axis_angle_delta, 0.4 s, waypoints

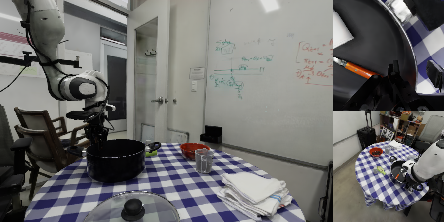R 448 251 87, 0 0 -100, -55 84 0, 41. Camera 360 -541 338, 50 86 -10, 87 -50 3

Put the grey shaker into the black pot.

position: 0.4 0.1 0.4; rotation: 0.23 -0.26 0.94 0.7; gripper: 4.0
